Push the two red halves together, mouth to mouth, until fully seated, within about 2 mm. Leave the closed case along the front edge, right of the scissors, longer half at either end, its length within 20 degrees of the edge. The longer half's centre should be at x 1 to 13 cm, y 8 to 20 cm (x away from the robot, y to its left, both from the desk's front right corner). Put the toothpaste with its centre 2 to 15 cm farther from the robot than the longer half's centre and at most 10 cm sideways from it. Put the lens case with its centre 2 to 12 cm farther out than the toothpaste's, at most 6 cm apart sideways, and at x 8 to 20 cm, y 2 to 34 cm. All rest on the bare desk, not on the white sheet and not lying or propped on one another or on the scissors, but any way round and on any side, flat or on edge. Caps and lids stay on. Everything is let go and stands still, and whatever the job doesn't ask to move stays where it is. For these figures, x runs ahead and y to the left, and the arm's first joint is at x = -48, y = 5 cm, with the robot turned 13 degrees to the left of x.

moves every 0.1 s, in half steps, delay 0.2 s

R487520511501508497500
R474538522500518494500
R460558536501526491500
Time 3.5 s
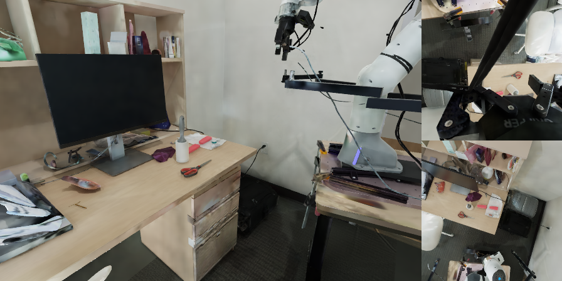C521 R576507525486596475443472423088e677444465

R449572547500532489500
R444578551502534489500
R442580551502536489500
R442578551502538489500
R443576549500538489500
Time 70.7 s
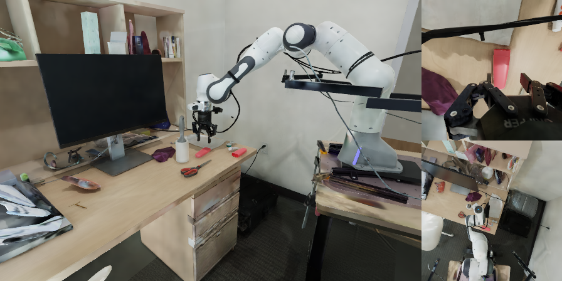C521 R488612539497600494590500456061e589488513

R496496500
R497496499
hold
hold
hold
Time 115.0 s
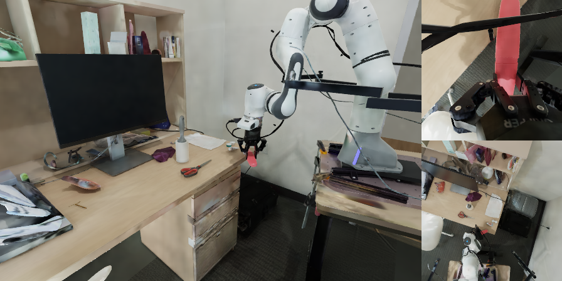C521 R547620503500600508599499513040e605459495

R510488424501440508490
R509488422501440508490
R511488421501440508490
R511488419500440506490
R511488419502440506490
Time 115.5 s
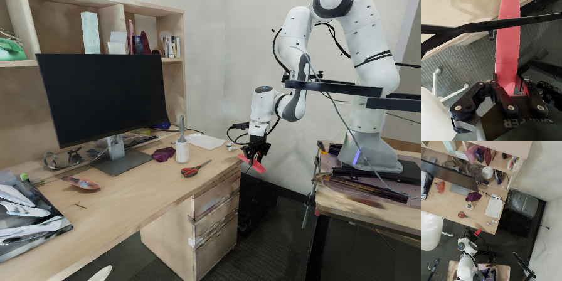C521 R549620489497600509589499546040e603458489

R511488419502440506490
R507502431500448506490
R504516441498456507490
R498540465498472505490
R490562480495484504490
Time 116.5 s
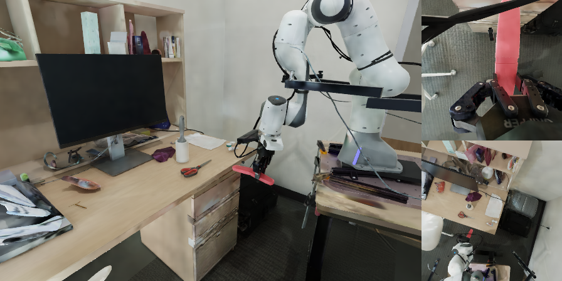C521 R552627474491599512563497578040e595463478

R480532492492496501490
R476520494492496501490
R477512496492494501490
R483508494490494502490
R483508495490494502490
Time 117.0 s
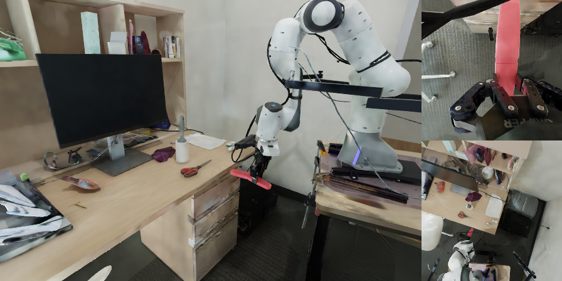C521 R549633475491599512563496578040e590468478

R484508497491494499490
R486510497491494499490
R486510497491494499490
R484510497492494501490
R484508497492494501490
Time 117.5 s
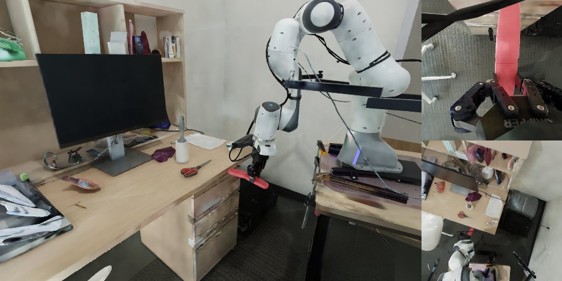C521 R547633476491599512563497577040e590469479

R484506497492494501490
R484506497492494501490
R484506497492494501490
R484504497492494501490
R484504497492496503490
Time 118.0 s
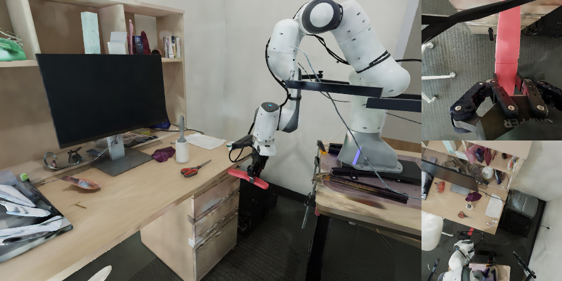C521 R547633477491599511563497578040e589469479

R484504497492496503490
R484504497494496502490
R487502499
R487502499
R489500500
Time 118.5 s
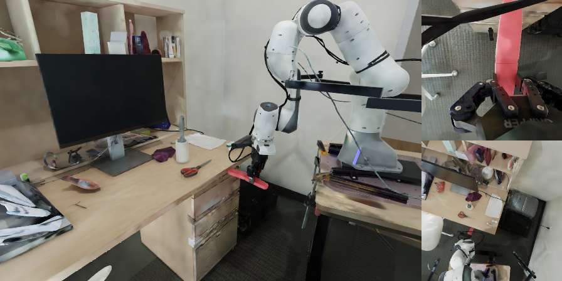C521 R547634476491599508562499579040e589470481

R489498500
R492498501
R492496503
R495496504
R495496504
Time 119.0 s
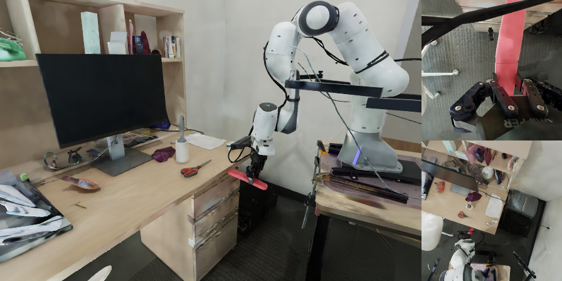C521 R546635476491599507561500579040e588471481

R496496506
R496496506
R496496506
R496496506
R498496505
R498496507
R500502511
R503508514
R504514518
R507518519
R505518519
R505518519
R502518518
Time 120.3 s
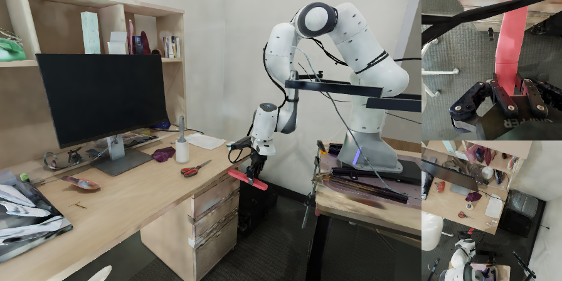C521 R546635476490599505559501580040e588472482

R503518520
R502520518
R499516515
R498512511
R496506506
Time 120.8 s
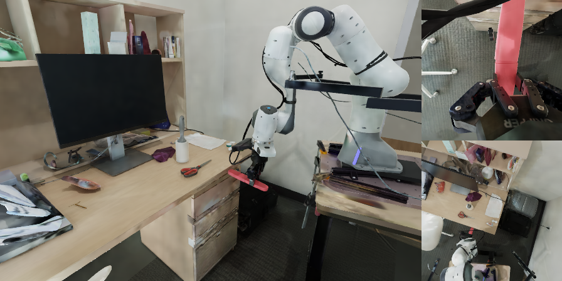C521 R547638478491599506560501580040e586474482

R501504502
hold
hold
hold
hold
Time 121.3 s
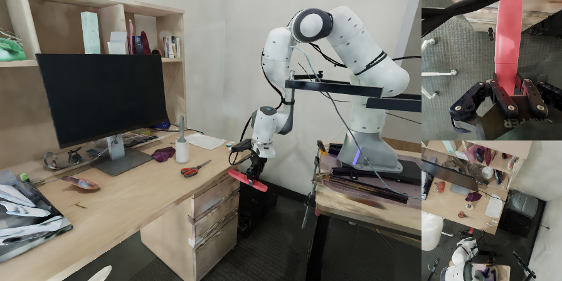C521 R547639479491599506560501580040e585476482

hold
hold
hold
hold
hold
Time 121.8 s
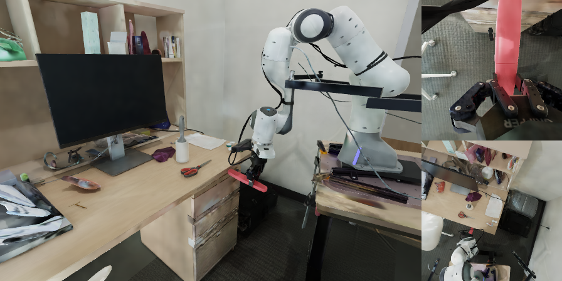C521 R547639479490599507561500579040e584476480

hold
R497498503
R494498507
R492498507
R488498509
R485496512
R482496515
R484494514
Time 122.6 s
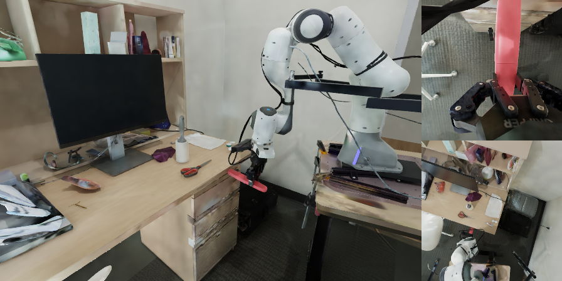C521 R547640479491599506561501579040e584476480

R485492516
R485492516
R485490516
R485490516
R485490516
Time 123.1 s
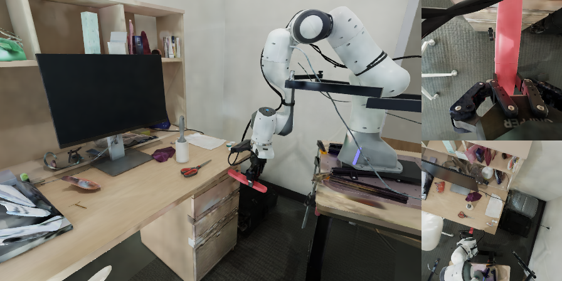C521 R546640479491599506561501579040e584476480

R485490516
R485490516
R485490516
R485490516
R485490516
R485490516
R485490516
R490492512
R495492510
R500494506
R505494502
R509494495
R511494490
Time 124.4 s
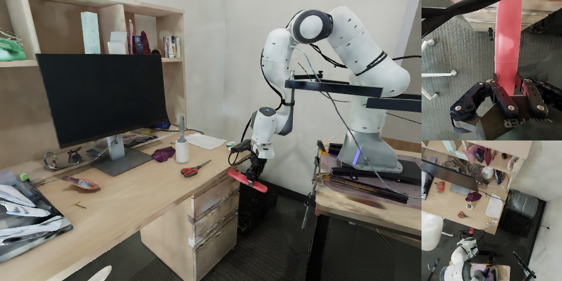C521 R547640479491599506561500579040e584476480

R514494486
R519494482
R521496477
R527496475
R531496474
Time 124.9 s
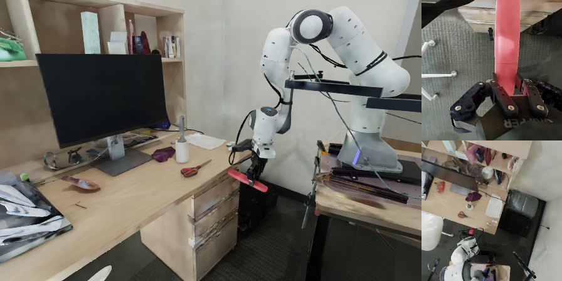C521 R547640480490599507561501579040e584476480

R530496476
R528494479
R527494481
R528494483
R526494484
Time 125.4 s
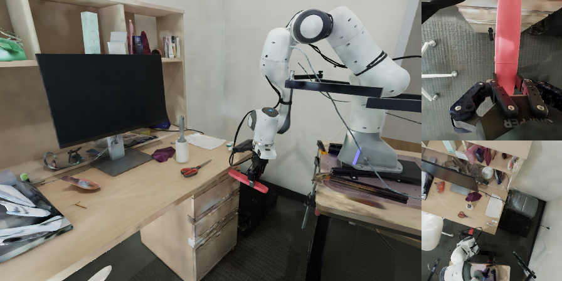C521 R548640478489599507561501579040e584476480

R525494482
R526492484
R524492489
R518492496
R509492501
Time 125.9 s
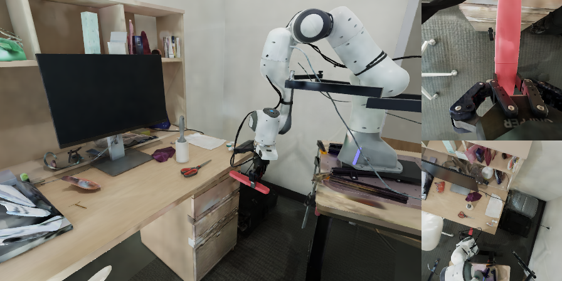C521 R549640476490599507561501579040e584476481

R503496503
hold
hold
R497504499
R497504499
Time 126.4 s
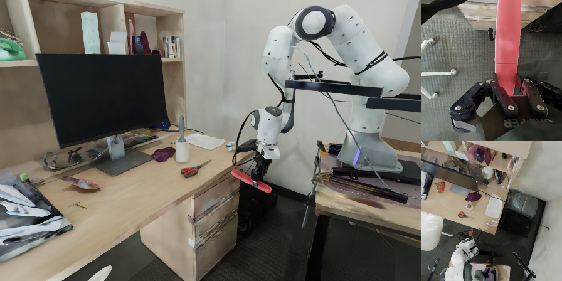C521 R551639476490599507561500579040e586474481

R497504499
R497504499
R497504499
R497504499
R497504499
R499478498
R499452498
R503418497
R507390495
R509390507496508501490
R512402526496518501490
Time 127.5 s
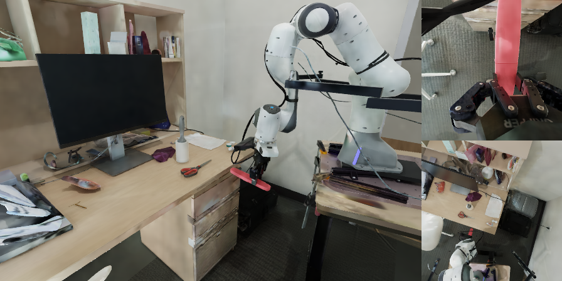C521 R549635477491599508561499579040e588471480

R511430547496532500490
R507454559496542500490
R500472564493548498490
R493480562493550498490
R489484562493550498490
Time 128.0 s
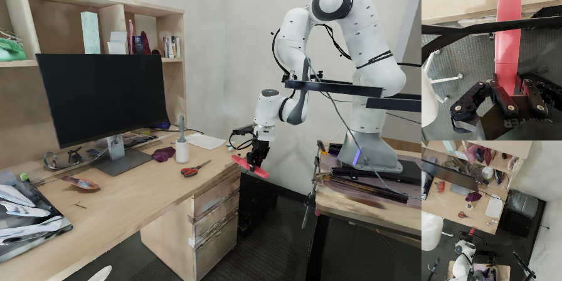C521 R548622482491599507574502568040e600460485

R485484563494550500490
R481484563496552500490
R475484565496552500490
R471484566496552500490
R469486565496554500490
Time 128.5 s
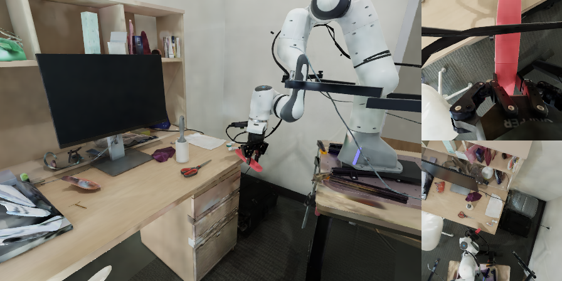C521 R546620493494600505590504543040e603459492

R469486567496554500490
R470488564496556500490
R470490562496556500490
R468492563496558500490
R468494563495558498490
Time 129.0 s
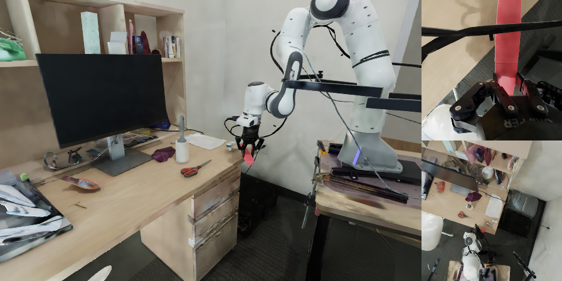C521 R542617506495600504600504508040e606459497

R466498564495558498490
R463500563495558498490
R463502563495558498490
R463504563495558498490
R464504564495558498490
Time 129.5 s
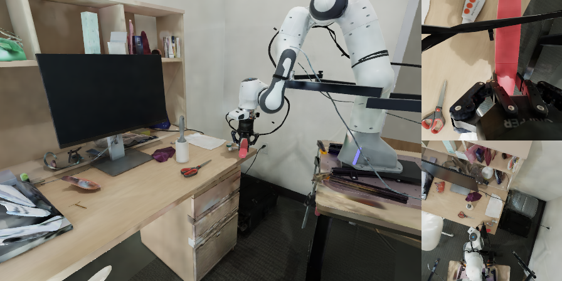C521 R539615518497600503597503475040e607459500

R465514562495556498490
R468522559497554497490
R475540543497538497490
R480550527497524499490
R483554517497514499490
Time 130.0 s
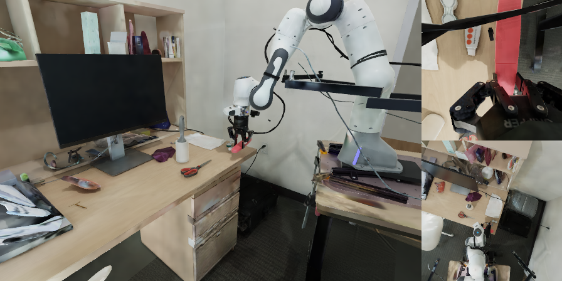C521 R535615528499600502584502446040e606462504

R483546511499510498490
R481540511500508500490
R481532511501506502490
R481526511503506503490
R481524511503506503490
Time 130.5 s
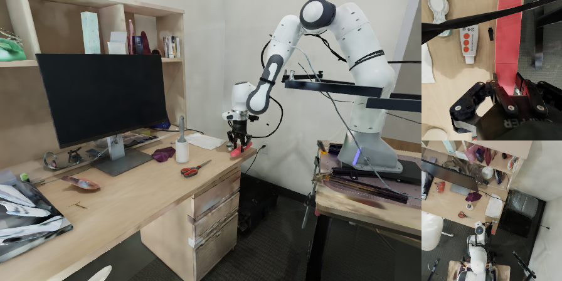C521 R535621530501600500581499441040e602466507

R481524511503504503490
R481526511504504505490
R481528513504504505490
R481526513504504505490
R481520513503504503490
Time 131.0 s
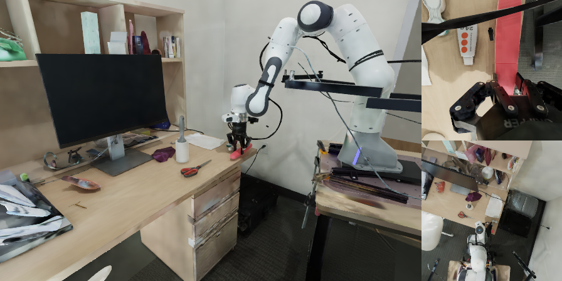C521 R535624529502600499580498440040e601468507

R481516513504504505490
R481512513504504505490
R481510513504504505490
R483510513503504503490
R485510510
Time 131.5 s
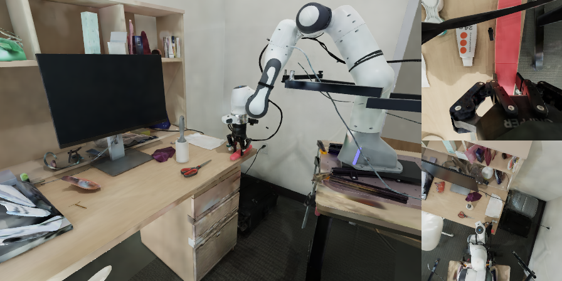C521 R535626529502600499580498440040e600469508

R489508506
R493506505
R499502503
hold
R503502501
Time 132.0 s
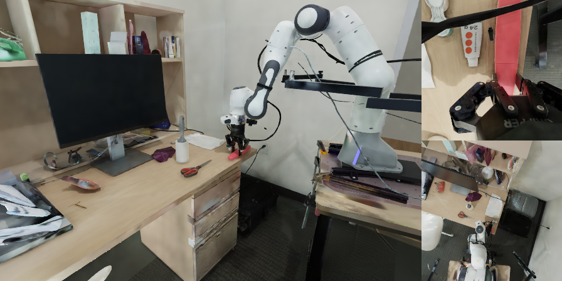C521 R532626531500600501579500439040e598471508

R504502500
R504502500
R504502500
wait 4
R502502499500500500514
R502502499500500500514
R502502499500500500514
R502500499500500500509
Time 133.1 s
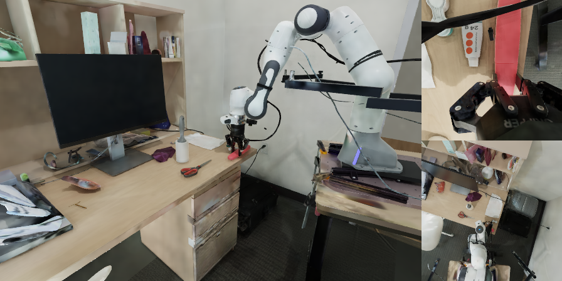C521 R532627531500600501579500439042e598471508

R495494498
R492488496
R493488498
R495488498
R497490497
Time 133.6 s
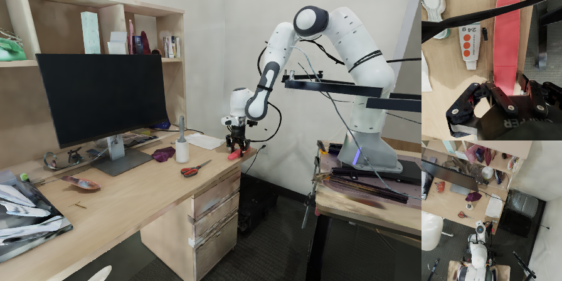C521 R533628531501600501579500439054e598472508

R499490496
R501492497
R503494497
R506496498
R506498498
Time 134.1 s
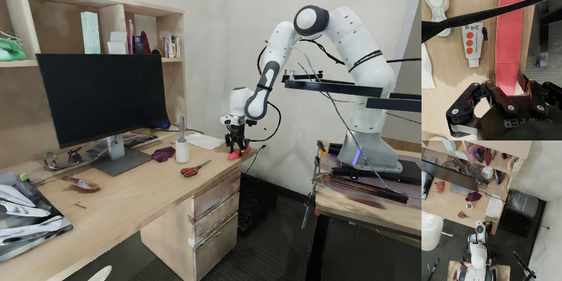C521 R532627531500600501579501439054e598471508

R508500497
R508500497
R508500497
R508500497
R506498498
R504498499
hold
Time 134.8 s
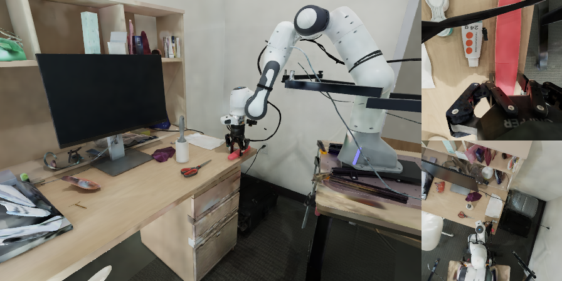C521 R532627531500600501579501439054e598471508

hold
hold
hold
hold
R500480500
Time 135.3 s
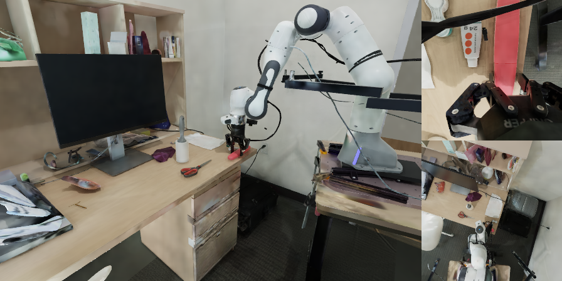C521 R533627531500600501579500439054e599470507

R500458500
R502428499
R504408500
R518390502505502496516
R531382503511504490516
R539384503515504488527
R542388499519504487518
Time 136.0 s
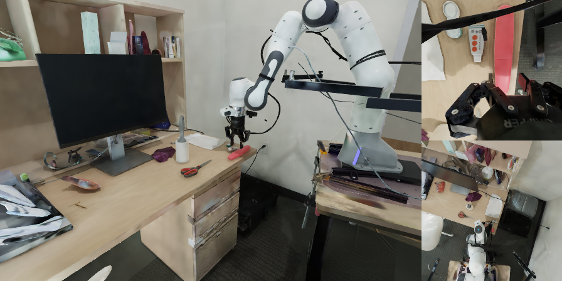C521 R533614532502600503579500439060e604463504

R537410501517502487517
R533430503514502491508
R521460505509500495506
R514484508506500498500
R505498509
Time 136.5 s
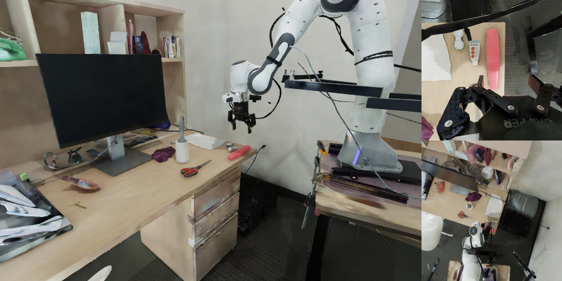C521 R539595531510599511578499437089e614452494

R501504508
R498504507
R496504506
R495504504
R494504502
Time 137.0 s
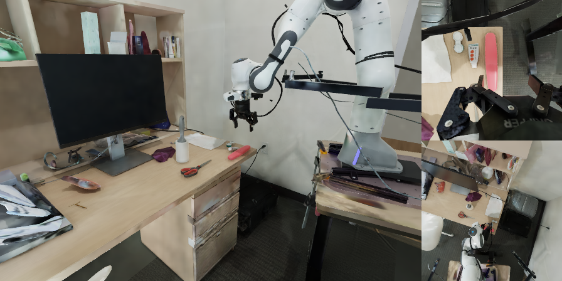C521 R540594532511599513577499437088e616451493

R494504502
R494504502
R494504502
R494504502
R494504502
R494504502
R494504502
R494504502
R494504502
R494502502
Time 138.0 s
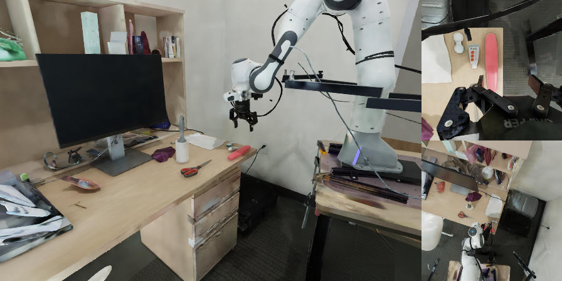C521 R540594532511598513578500437088e615451492

R496500501
hold
hold
hold
hold
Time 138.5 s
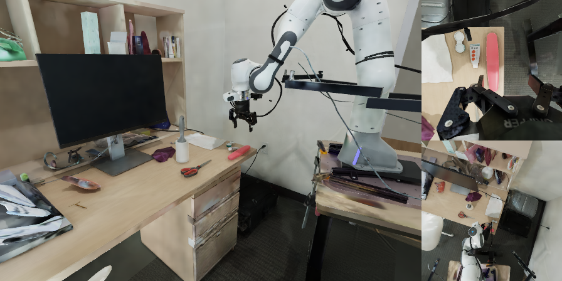C521 R540594532511599513578500437088e615451493

done
